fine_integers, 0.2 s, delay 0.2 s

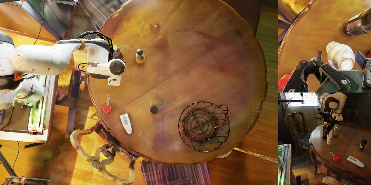R 498 167 148, -18 18 -97, 71 71 0, 78. Camera 676 -109 1444, -1 12 -99, 100 9 0
49803,16691,14827,-11083,-26766,-1496,7821

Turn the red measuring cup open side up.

49789,16801,15234,-11045,-26751,-1496,8030
